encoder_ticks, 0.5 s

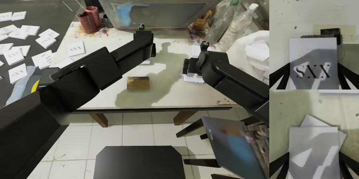R joints -34 37 53 -97 -46 -55 67, 588 -263 21, 43 -9 -90, -18 -98 1, 87. L joints 53 1 -64 59 45 51 -64, 695 -8 30, 43 0 -90, 0 -100 0, 87. Torso joints 100. Base. Camera 219 26 482, 50 0 -86, -1 -100 0
1662,2473,2647,943,1524,1423,2806,87,2646,2058,1322,2719,2565,2629,1321,87,100,0,0,2048

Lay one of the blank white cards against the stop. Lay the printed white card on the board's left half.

1648,2480,2651,930,1528,1414,2828,81,2646,2056,1319,2728,2565,2636,1312,82,100,0,0,2048
